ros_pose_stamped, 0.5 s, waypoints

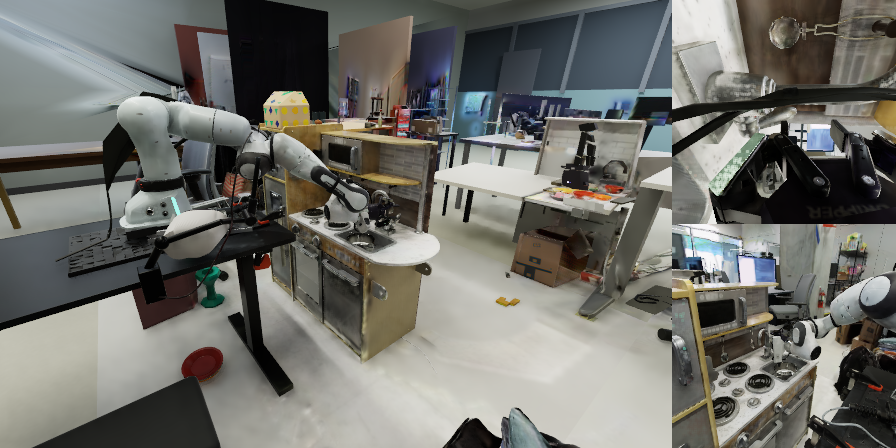R 870 -245 112, 97 -19 -13, 13 -1 99, 55. Camera -111 -1161 590, 53 76 -38, 82 -58 0
pose: {position: {x: 0.8699, y: -0.2449, z: 0.1122}, orientation: {x: 0.577, y: 0.482, z: 0.415, w: 0.512}}
gripper: {position: 0.0551}

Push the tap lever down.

pose: {position: {x: 0.8633, y: -0.2418, z: 0.1195}, orientation: {x: 0.575, y: 0.482, z: 0.417, w: 0.513}}
gripper: {position: 0.0547}
